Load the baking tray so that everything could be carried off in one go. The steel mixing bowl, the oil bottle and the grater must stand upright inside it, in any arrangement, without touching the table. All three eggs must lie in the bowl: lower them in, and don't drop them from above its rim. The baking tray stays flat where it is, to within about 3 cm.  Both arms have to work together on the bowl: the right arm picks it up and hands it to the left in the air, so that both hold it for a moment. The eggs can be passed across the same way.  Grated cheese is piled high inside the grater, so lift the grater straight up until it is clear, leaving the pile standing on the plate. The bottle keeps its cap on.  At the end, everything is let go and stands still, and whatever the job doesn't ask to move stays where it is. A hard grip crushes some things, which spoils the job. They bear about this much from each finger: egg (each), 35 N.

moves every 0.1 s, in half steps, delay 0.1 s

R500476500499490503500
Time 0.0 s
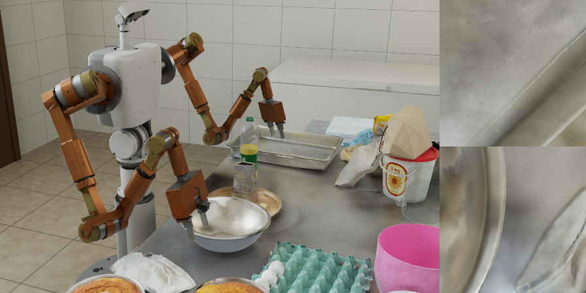C520 R487688579527596489466498406083e423688591 L564690797526596492535482408083e500691801

R499448496497480503500
R521436486496462506500
R539436480495448510500
R566464466495444510492
R586492457495442510492e535442432
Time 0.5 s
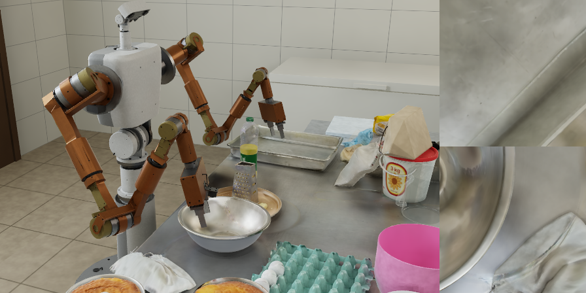C520 R496676577522597496505495400079e436677580 L564690797526596492535483408083e500691801

R592504455496442512492e535440437
R594504454494440513494
R595504456493440511493
R595504456495442510494
R592502455496442512493
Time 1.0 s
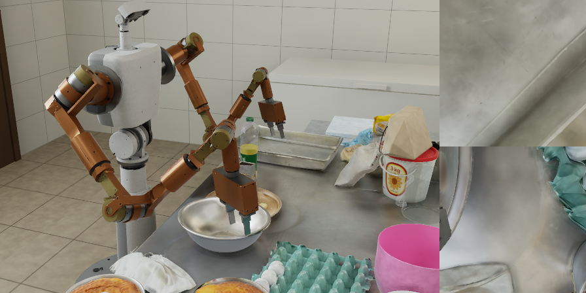C520 R521680566511599501559495420068e449660568 L564690797526596492535483408083e500691801

R594502454496442512494
R593502456495444510493
R589502458495444510495
R558518473498466505500
R525534487499488503500
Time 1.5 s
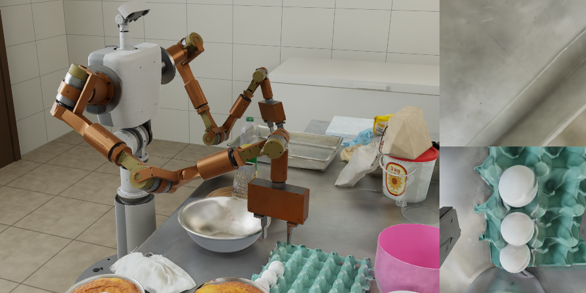C520 R543683556501600500590499457060e464643567 L564690797526596492535483408083e500691801

R504526494
R501506496
R501496496
R501496496
R499496496e499506504
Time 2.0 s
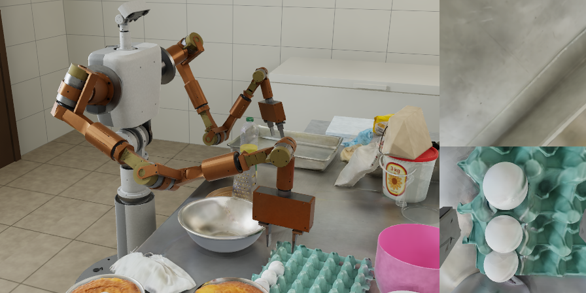C520 R543687556499600500591501458060e465642568 L564690797526596492535483408083e500691801

R499496496
hold
hold
L502496495e504498499
L510488481497506497500e512494498
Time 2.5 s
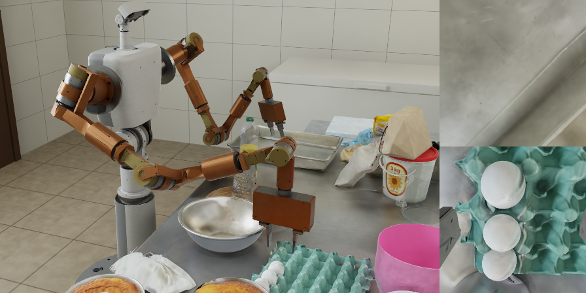C520 R544687555500600500591500458060e466642569 L564690797526596492535482408083e500690801

L521474458495512493500e522490496
L529458439492516490500e535484496
L533444420492522488500e545476495
L532434406491528486500e554470491
L528424393490530484500e561464491
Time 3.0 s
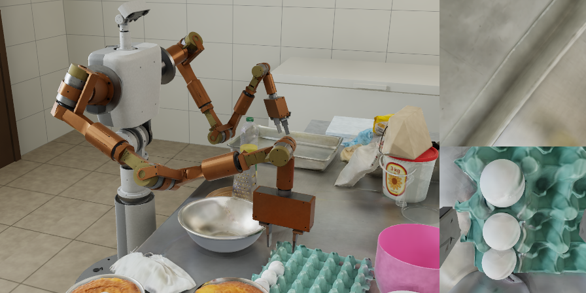C520 R544687555500600500591500458060e466642569 L570680782531593482520475405083e508686800

L519416385490534484500e567456491
L506412379491538486500e571448490
L493412377494538489500e574440488
L477414383497540491500e574434488
L463420390499540492500e573428489
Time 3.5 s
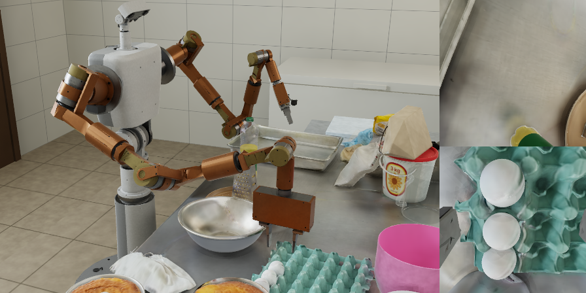C520 R544687555500600500591500458060e466642569 L571656748532587462481467408083e527671797

L452430400503538497500e571422492
L442440414508536499500e569416492
L435450432513534500500e566414494
L433462448515532501500e559412494
L434472464518526504500e554410496
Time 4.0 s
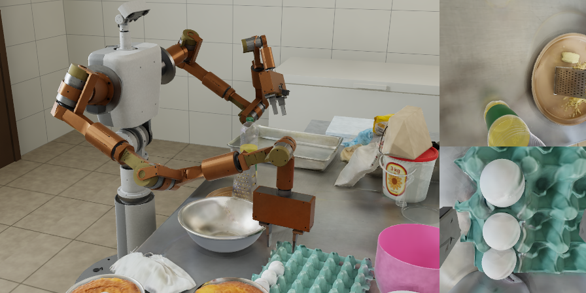C520 R544687555500600500591500458060e466642569 L554643727519590461452474416083e544651795

L436482480524522507500e548410498
L441488495525518506500e542412500
L447490506524512508500e535416502
L455492516524508508500e529420504
L461494522524504508500e525426504
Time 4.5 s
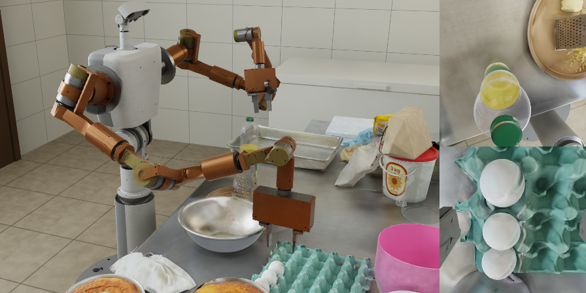C520 R544687555500600500591500458060e466642569 L540640725508597478442487420083e554631795

L464496525524502507500e521432505
L471494525521500505500e517440505
L476494523517498507500e513450506
L484494521513498506500e508460506
L489496517510498503500e506472504
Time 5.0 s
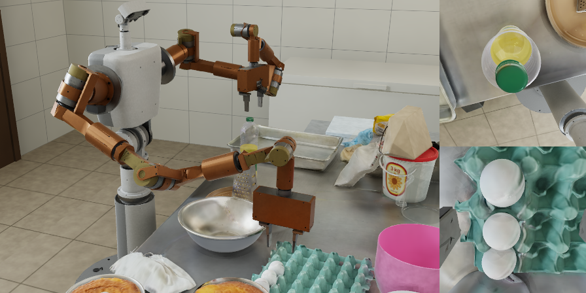C520 R544687555500600500591500458060e466642569 L532639732501600497442498419083e559616796

L494498508507498502500e503484501
Le502492499
hold
hold
hold
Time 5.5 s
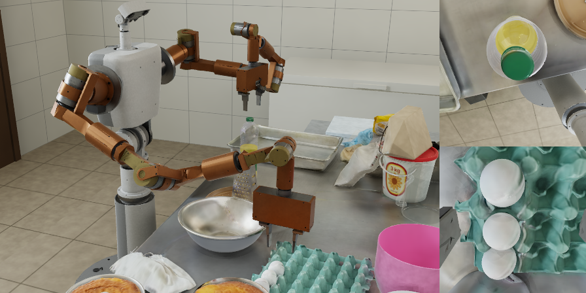C520 R544687555500600500591500458060e465643569 L531639733500600501443501418083e559613796

hold
R495516504 L494522502
R491530510 L491544503
R488552515 L491570503
R487568517 L494588502
R489564510 L496586501
R495552504 L498576501
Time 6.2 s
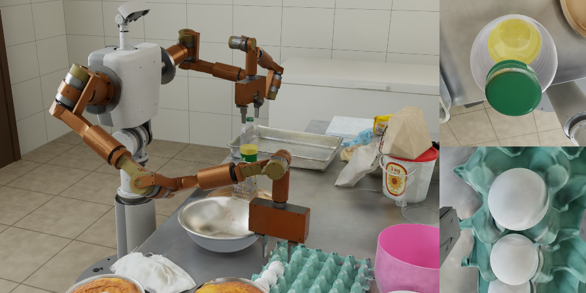C520 R540700558499600500591501458060e462650570 L529656733500600500444501417083e558622800

R500536500 L499554503
R500528500 L499534503
R500514500500502500495e498512513 L500516500500500500495
R501502502500502500495e500508513 L500506500500500500495
R499498503500500500494 L500502500500500500494
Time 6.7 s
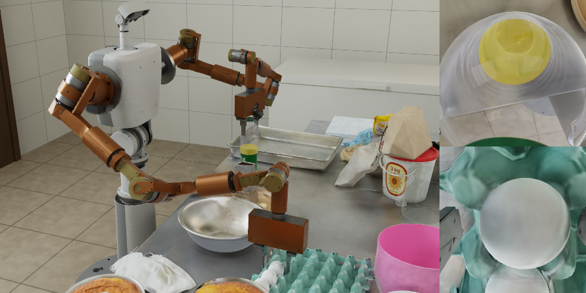C520 R541705558500600499591500458057e460653572 L529664733500600501444501417081e557629802

R500498500500500500494 L500500500500500500494
R500500500500500500494 L500500500500500500494
R500500500500500500494 L500500500500500500494
R500500500500500500494 L500500500500500500494
R500500500500500500494 L500500500500500500494
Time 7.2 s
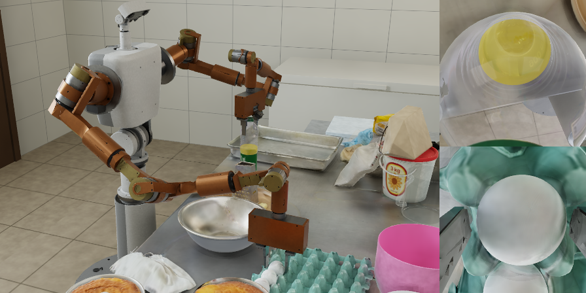C520 R541705558500600499591500457048e461653572 L529664733500600501444501417071e557629802

R500498500500500500494 L500502500500500500494
R498500501500500500494 L500500500500500500495e497510499
R500500500500500500494 L500500500500500500495
R500500500500500500494 L500502500500500500507
R500500500500500500494
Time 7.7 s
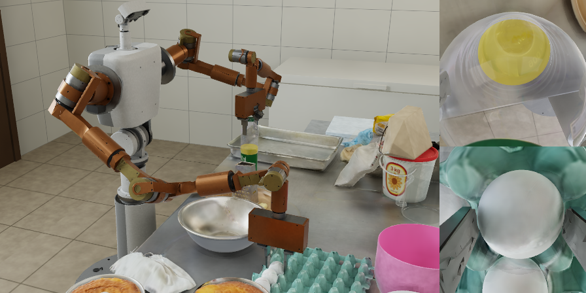C520 R541704558500600499591499458041e461653572 L530664733500600500444500417070e556630802

R500500500500500500495
R500500500500500500495
R500500500500500500507
hold
hold
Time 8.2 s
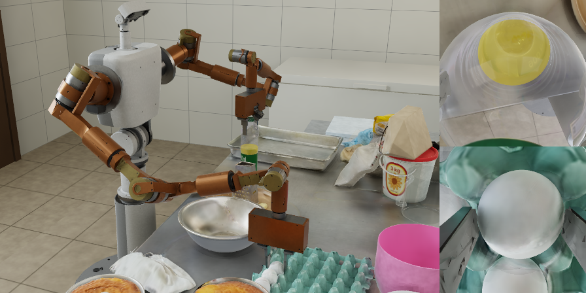C520 R541704558500600499591499458041e461653572 L530664733500600500444500417070e557629802

hold
R500486500 L500476500
R500470500 L500452500
R500448500 L503418503
R502432499 L506390504
R501414502 L536402530
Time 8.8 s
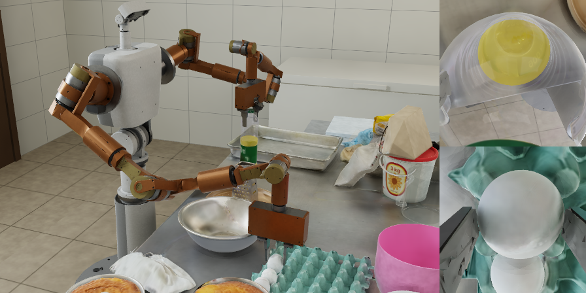C520 R541696559499600500591501458041e462651572 L530649735500600501443501418070e558623803

R498404505 L564426556
R482422534 L587462577
R466444561 L594490585
R455474577 L597500589
R452494585e486554539 L595500589
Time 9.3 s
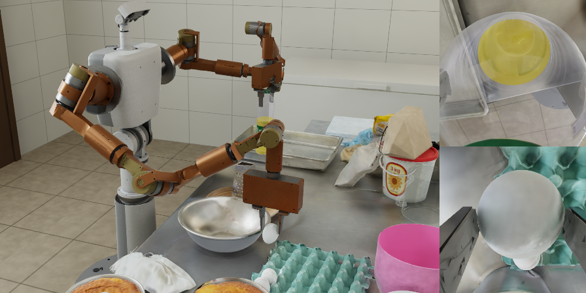C520 R536678567500600499590500457041e464648572 L548640751500600501443501418070e562615816

R450504588e486556545 L595500589
R451506590 L595502587
R451504590 L597502587
R451504590 L595502589
R451502590 L595500589
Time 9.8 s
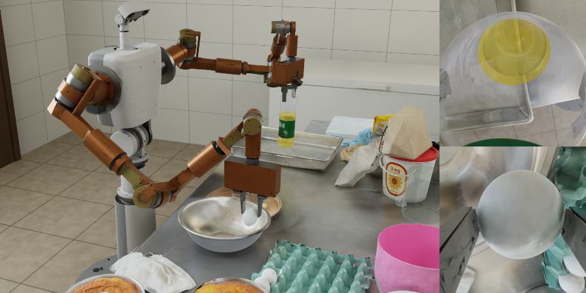C520 R522678593500600499590500457041e460661584 L576641776499600501443501418070e560615841

R450502588 L595500587
R452510585 L595500587
R454516584 L595500589
R464536566 L595500587
R474556547 L595500587
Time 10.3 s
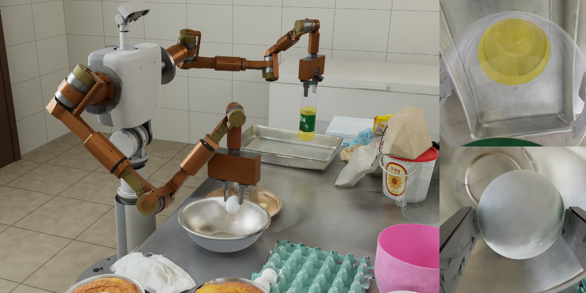C520 R510681614500600500591500458041e456671595 L601641798499600501443501418070e557612853

R485568524 L582520577
R493572509 L573540568
R496570501 L541566538
R498570501 L515582514
R498554501 L501580504
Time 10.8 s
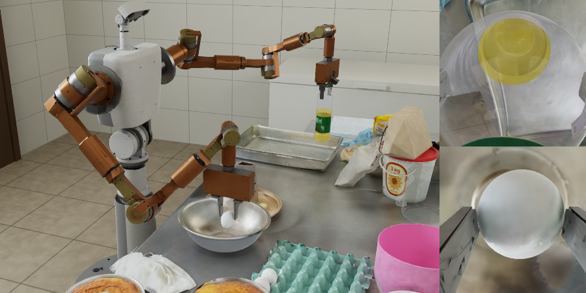C520 R508699617500600500591500457041e447679598 L617653813500600501444500417070e556612858

R498540501e478512491 L499570503
R499526498e484506491 L498546501
R499520498 L498530501
R499512498500500500514 L501514502500500500515
R498506501500500500514 L502506499500500500515
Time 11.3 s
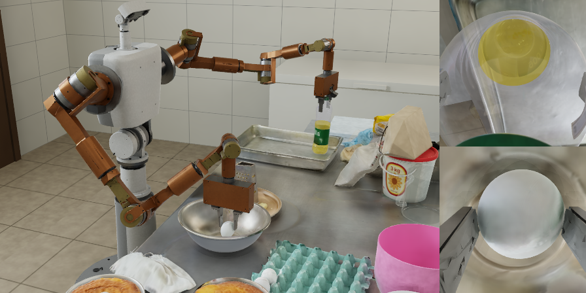C520 R508706618500600500591500458049e443682598 L617663812500600500444500417079e554618860

R500502500500500500505 L500502500500500500505
hold
hold
hold
hold
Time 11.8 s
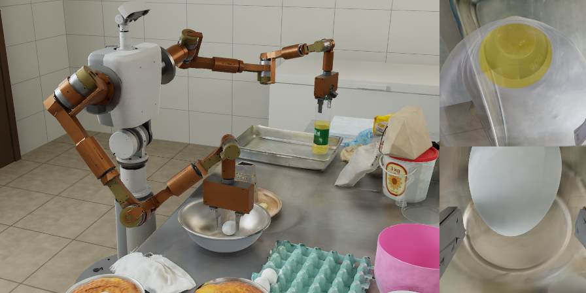C520 R508707618500600500591500458055e442682598 L617663812500600501444500417085e554618860

hold
hold
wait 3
R500490500 L500476500
R500480500 L500452500
R500466500 L500418500
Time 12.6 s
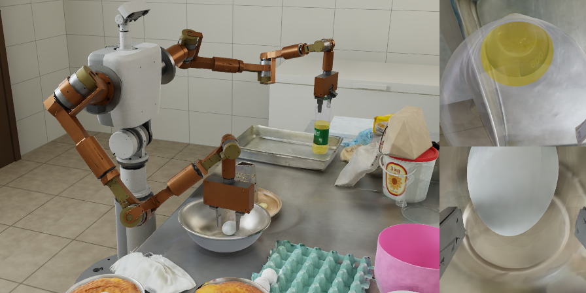C520 R508706618500600500591500458055e443682598 L616662812500600501444501417085e554617859

R500458500 L501390497
R503444501 L482398468
R502434499 L462416439
R504428492 L442462414
R506426487 L431498395497498499500
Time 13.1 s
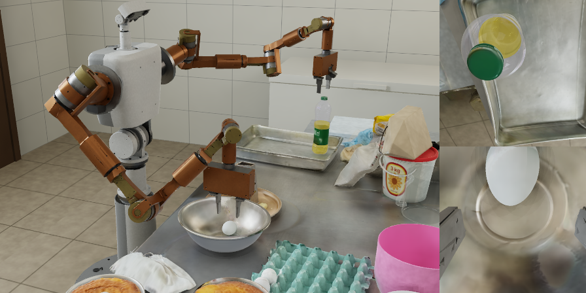C520 R508691618500600500591501458055e451676596 L609638802500600501444501417085e558609852

R515444465 L425514391500498500495
R522462443 L423516391500500500495
R525482432 L423514390500500500495
R528496429 L425514391
R527502427 L425514391
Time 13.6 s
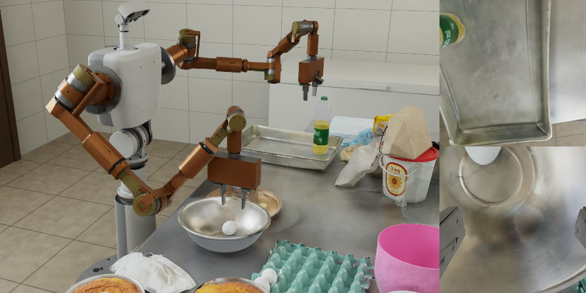C520 R513682604500600500591500458055e456668588 L590642773500600500446501416079e561613837

R525502427e494476447 L423514390
R525502427e495474449 L423514390500498500495
R524500426 L423514390500498500495
R525500427 L423514390500500500495
R527502427 L423514390
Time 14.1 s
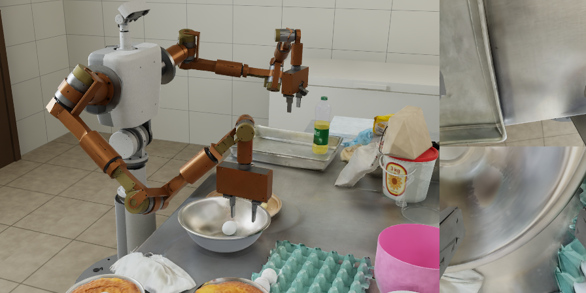C520 R520682585500600500591500458055e455662577 L570646745500600501448501415074e561617815

R527502427 L425514391
R525500427 L423514390500498500500
R525500427 L423514390500498500495
R525500427 L423514390500500500495
R525502427 L423512390
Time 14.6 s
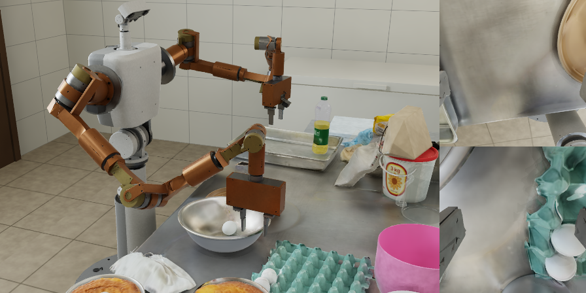C520 R527683566500600501591500459055e456654569 L549650716500600501449501414070e556617789

R528502429 L423512390500498500500
R527500431 L423514390500498500495
R525498432 L421514390500500500495
R518512449 L424514393500500500495
R513522464 L427514396
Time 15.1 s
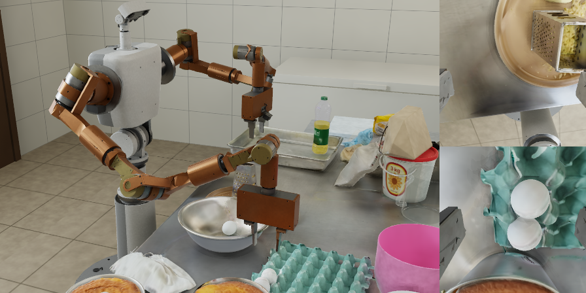C520 R534684549500600500591500458055e458647564 L530654688500600501450500414065e545615765

R505526483 L454528436
R501524496e500514511 L478544474e490500489
R500514500e500512511 L494530496e504498505
R501506502 L500508500
hold
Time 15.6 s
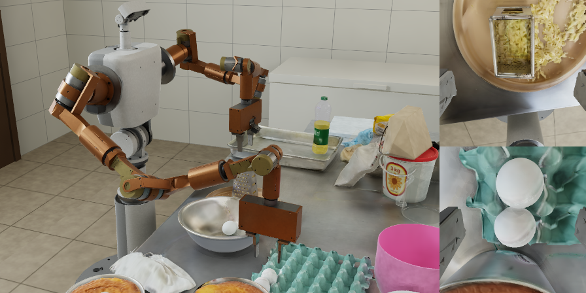C520 R534689546499600500591500458055e458648565 L523660678500600500449501414064e538614756

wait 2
R503514503 L504518501500496500500
R505526507 L506536498500494500500
R505546509 L506560498500494500500
R505560509 L506580498500492500500
R502554506 L503574501e503524514
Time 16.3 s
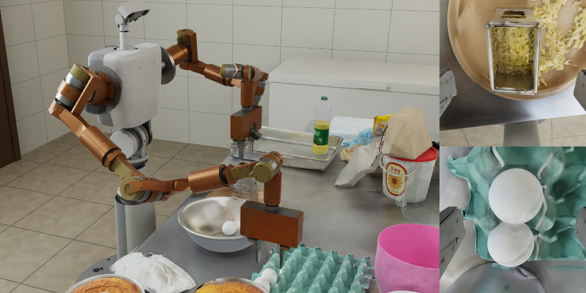C520 R536697547500600500591500458055e458650566 L524671678501600500453500412064e538618757

R499542503 L501560502e507512513
R500530500 L501540502
R500524500 L500528500
R500512500 L500514500500500500495
R498502501 L500506500500500500495
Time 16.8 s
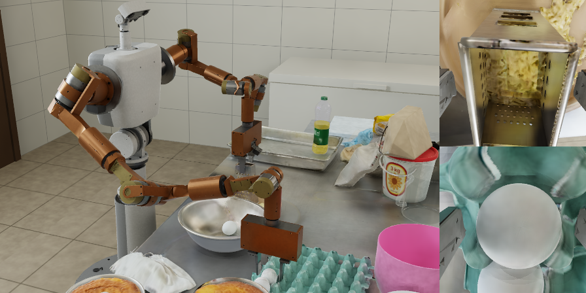C520 R536704548500600500591500458055e457653568 L525680678500600500455500411063e538622759

R500498500500500500495 L500502500500500500494e507484502
R500498500500500500495 L500502500500500500494e507480502
R500498500500500500494 L503500501500500500494
R500500500500500500494 L500498500500500500494
R500500500500500500494 L500500500500500500494
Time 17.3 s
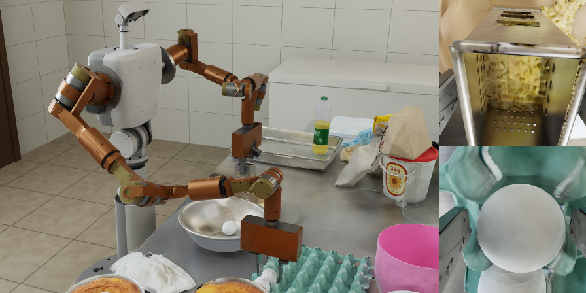C520 R536705548500600500591500458047e457653568 L525682678500600500455500411053e539621760

R500500500500500500494 L500500500500500500494
R499500498500500500494 L500500500500500500494
R500500500500500500494 L500500500500500500494
R500500500500500500494 L500500500500500500494
R500500500500500500495 L500500500500500500494
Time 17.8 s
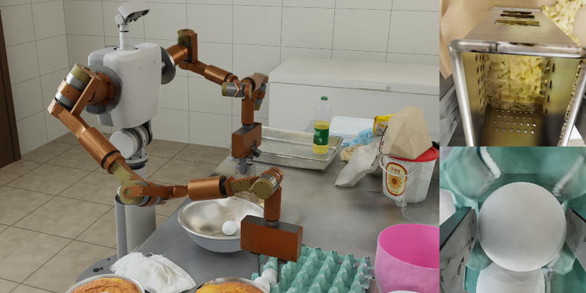C520 R536705547500600500591500458041e457653568 L524682678500600501455501411044e539621760

R500500500500500500495 L500500500500500500494
R500500500500500500507 L500500500500500500495
L500500500500500500495
L500500500500500500507
hold
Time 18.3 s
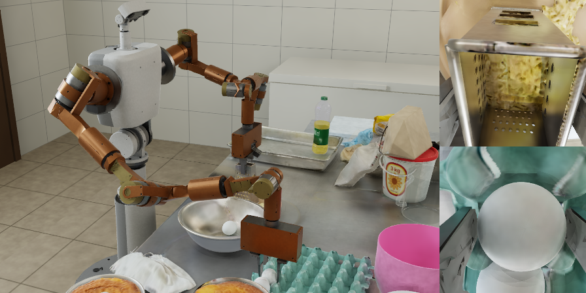C520 R536705547500600500591500458041e457653568 L524682678500600501455501411044e539621760

hold
hold
R500488500 L500480500
R500474500 L500460500
R500456500 L500428500
R500444500 L500406500
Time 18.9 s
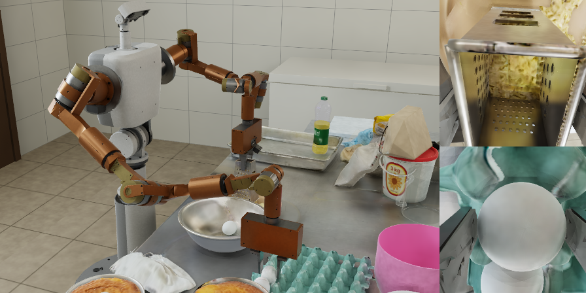C520 R536701549499600500591501458041e458651567 L524674678500600501455501411044e540615759

R502426499 L501392497
R500414500 L501388497e506416492
R490416519 L507390508e510416503
R479426537 L517392519
R466458561 L546440558
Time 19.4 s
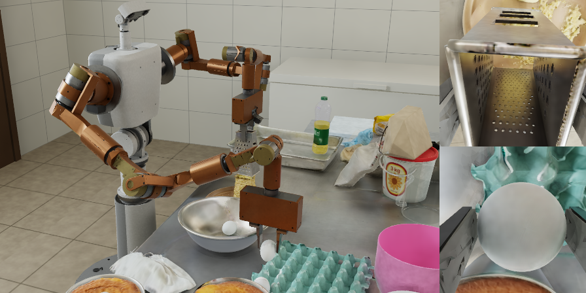C520 R533680552499600500591500458041e459648567 L526646680500600501454501411044e544601762

R458486574 L571486592
R453502578 L583510608
R454504580e486552537 L582516607
R454504580e487550541 L582518607
R455504582 L583518608
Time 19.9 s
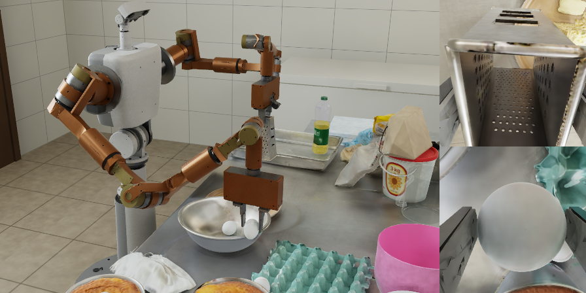C520 R522678572500600500591500458041e456657572 L545646706500600500455500411044e556601784

R454502580 L581518609
R454502580 L581518607
R452502581 L581518607
R453504583 L583518608
R454504580 L581518609
